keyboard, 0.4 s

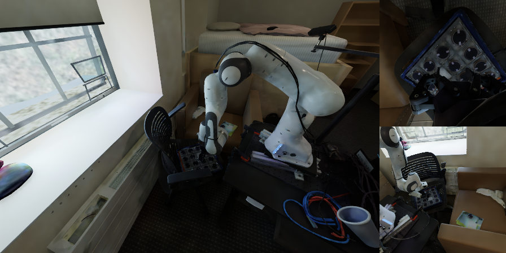R 109 842 632, 3 100 1, -47 2 -88, 79. Camera 618, 0 65 76, 100 0 0

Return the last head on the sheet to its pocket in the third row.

> d55 r10 w105
